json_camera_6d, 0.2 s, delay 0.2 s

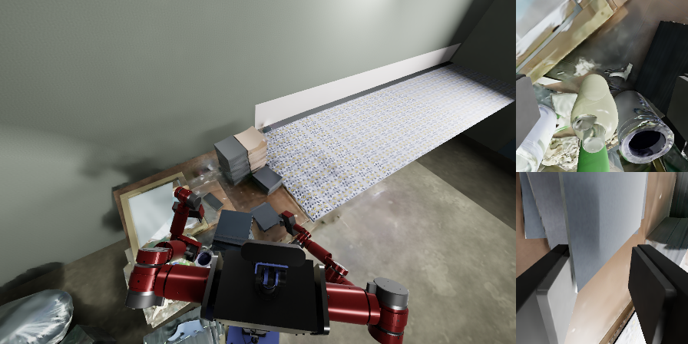R 167 324 1440, -43 -14 89, -29 -91 -28, 30. L -376 273 1186, -1 64 77, 99 9 -7, 78. Camera 1370, 3 -63 -77
{"right": {"position": [0.167, 0.324, 1.440], "rotation": [-0.854, 0.380, -0.355, -0.289, -0.914, -0.284], "gripper": 0.030}, "left": {"position": [-0.376, 0.273, 1.186], "rotation": [0.113, -0.766, 0.633, 0.994, 0.091, -0.067], "gripper": 0.078}}

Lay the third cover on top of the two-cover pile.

{"right": {"position": [0.173, 0.338, 1.451], "rotation": [-0.850, 0.386, -0.358, -0.299, -0.914, -0.275], "gripper": 0.034}, "left": {"position": [-0.376, 0.273, 1.186], "rotation": [0.113, -0.766, 0.633, 0.994, 0.091, -0.067], "gripper": 0.077}}
